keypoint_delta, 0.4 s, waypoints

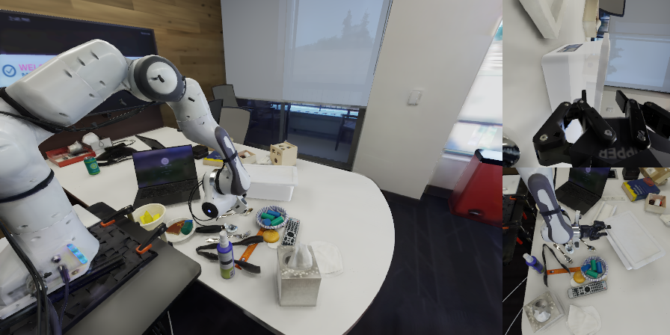R -31 534 880, 36 20 91, 4 -98 20, 55. Camera 654, -1 46 89, 100 2 0

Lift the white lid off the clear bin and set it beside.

R501503500500505499501496501
